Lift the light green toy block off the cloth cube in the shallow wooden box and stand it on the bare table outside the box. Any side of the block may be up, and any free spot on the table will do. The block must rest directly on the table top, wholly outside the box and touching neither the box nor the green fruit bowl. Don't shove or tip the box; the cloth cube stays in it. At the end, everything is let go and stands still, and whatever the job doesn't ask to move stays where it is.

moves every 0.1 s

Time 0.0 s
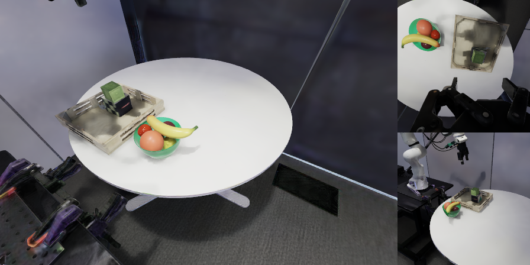C545 R426521369503598519407496538088e375432250

R497512508498503501500
R495524517496506501500
R495526519496506501500
R495532524496507501500
R496534527496507501500
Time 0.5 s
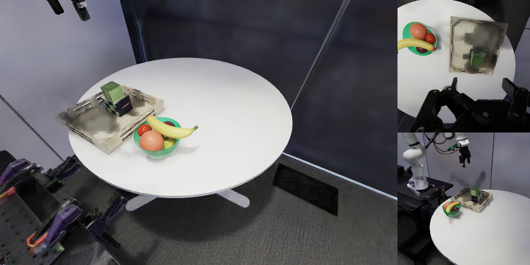C545 R423530373502599515410495543088e377432256

R497536530495507500500
R499527525496506500500
R500529525496506500500
R500531525496506500500
R499536525495507499500
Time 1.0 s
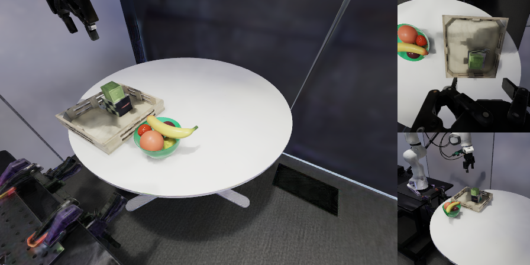C545 R421543379500599510413495549088e382433268

R500529521496506499500
R500532521496506499500
R500535520496506500500
R500540521496507500500
R501531518497505500500
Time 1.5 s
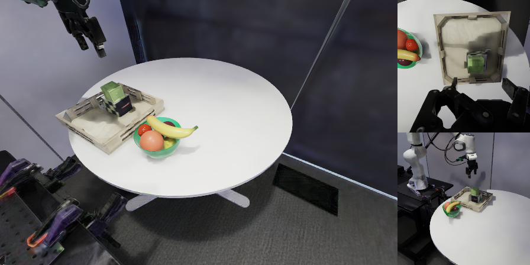C545 R420556384500600505417497556088e387436279

R501532516496505499500
R502530514496506499500
R502529513497506499500
R502527513497505499500
R502523511497504499500
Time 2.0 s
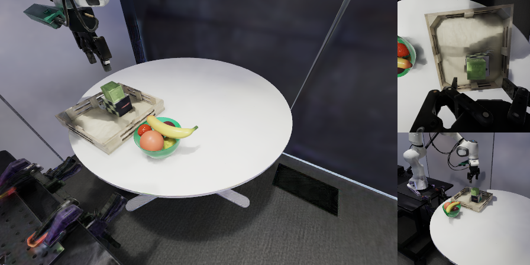C545 R419568387499600501420499560088e390440288

R503519510498503499500
R504514509
R504511508
R504509507
R504509506
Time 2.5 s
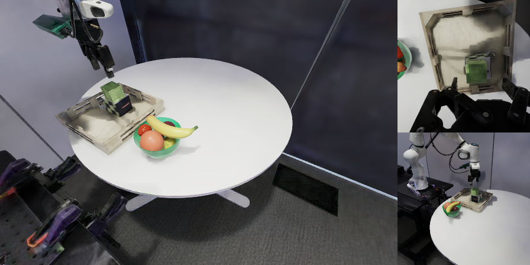C545 R419574388498600500421499562088e392443292

R504509506
R504508505
R504506505
R504503505
R504501505
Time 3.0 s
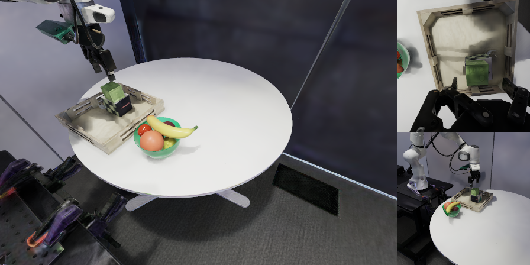C545 R419576388498600500421499562088e392443294

R504499505
R504499505
R503499504
R502500502
hold
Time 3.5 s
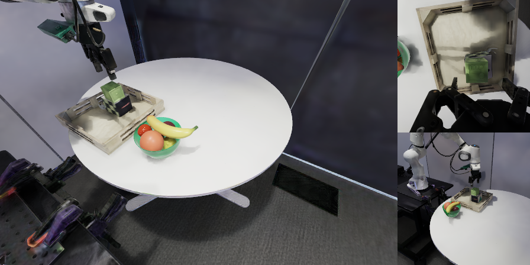C545 R419576389500600500422500562088e393444294

hold
hold
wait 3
R499513499500497500500
R498523500500495500500
R498528500500495500500
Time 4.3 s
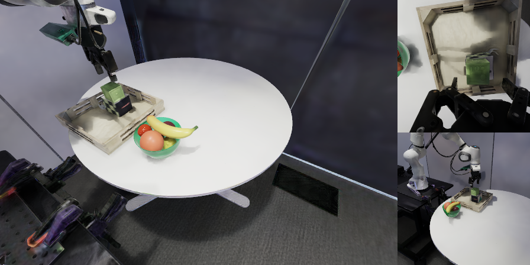C545 R419579389500600499421501561088e393445296

R499530501501495500500
R500527502501496500500
R501522502501497500500
R501517502502497500500
R501513503502498500500
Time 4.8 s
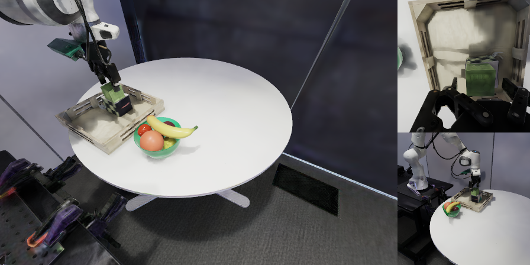C545 R419588389500600498420501560088e395448300

R501509503
R501509503
R502509503
R502510503
R502509503
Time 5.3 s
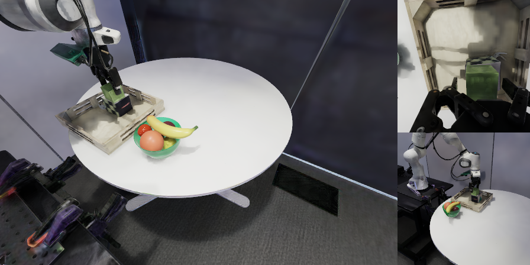C545 R419591389500600498420501560088e395450302

R501507503501498500460
R501504503502498500460
R501502503502498500460
R501501503502498500460
R501500502502498500460
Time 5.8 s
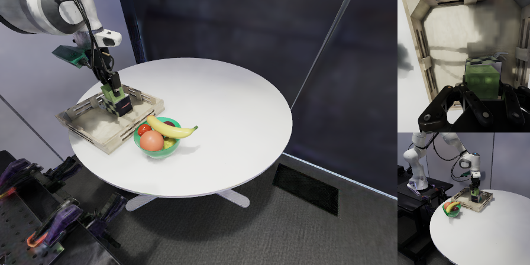C545 R419593389500600499420501560050e396451303

R501500501501498500460
R501501500501499501460
R500501499500499501460
R500501499500500501460
hold
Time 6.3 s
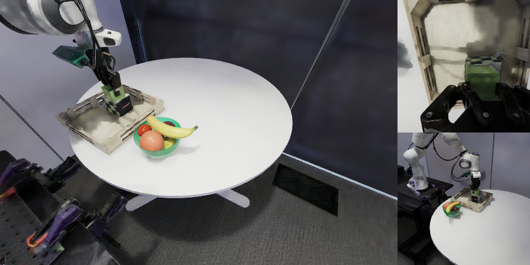C545 R419593389500600500419501558046e396451303

hold
hold
hold
hold
hold
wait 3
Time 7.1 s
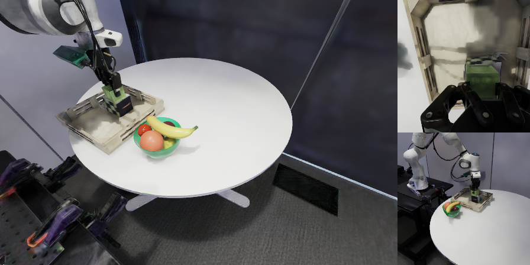C545 R419593389500600500419500559046e396451303

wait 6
R508486500
R516473499
R529468499
R539465498
R545467498
